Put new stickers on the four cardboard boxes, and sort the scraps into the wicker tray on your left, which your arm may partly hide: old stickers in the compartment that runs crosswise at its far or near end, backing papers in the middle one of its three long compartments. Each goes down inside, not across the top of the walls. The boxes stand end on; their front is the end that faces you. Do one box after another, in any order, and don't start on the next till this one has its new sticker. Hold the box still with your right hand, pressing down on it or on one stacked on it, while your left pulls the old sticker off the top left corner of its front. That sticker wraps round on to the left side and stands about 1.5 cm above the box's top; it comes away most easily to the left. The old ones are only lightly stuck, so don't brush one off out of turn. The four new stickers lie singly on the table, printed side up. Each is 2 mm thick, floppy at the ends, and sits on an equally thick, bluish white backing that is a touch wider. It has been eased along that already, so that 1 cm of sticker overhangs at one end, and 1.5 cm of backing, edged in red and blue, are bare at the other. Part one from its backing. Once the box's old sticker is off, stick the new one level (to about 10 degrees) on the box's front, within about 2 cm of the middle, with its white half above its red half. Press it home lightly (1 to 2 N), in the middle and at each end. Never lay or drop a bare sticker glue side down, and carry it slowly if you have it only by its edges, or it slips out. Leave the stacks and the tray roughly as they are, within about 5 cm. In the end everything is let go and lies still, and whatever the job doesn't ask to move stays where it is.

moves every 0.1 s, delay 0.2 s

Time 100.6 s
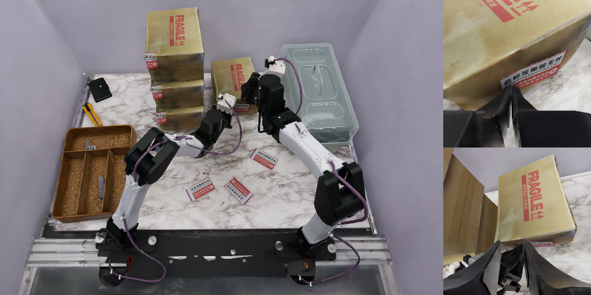C562 R524684413477529593594531513026 L511725416543515589590501457000

R504510534502487483500
R506515536502487483500
R506518536502486483500
R506518537502485483500
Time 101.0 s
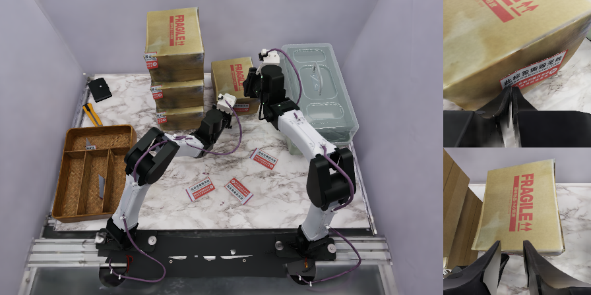C562 R525690423472534590596517523026 L511725416543515589590501457000

R504510527502489487500
R504511526502489488500
R504512526503488488500
R504511531503487489500
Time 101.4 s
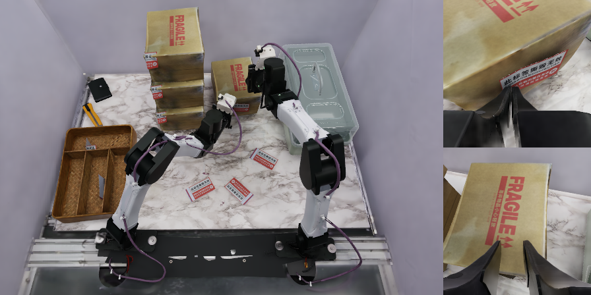C562 R528698432468539586594505533026 L511725416543515589590501457000

R505517522500490490500
R505519510496492491500
R501515497494494493500
R498510492493495495500 L500499500
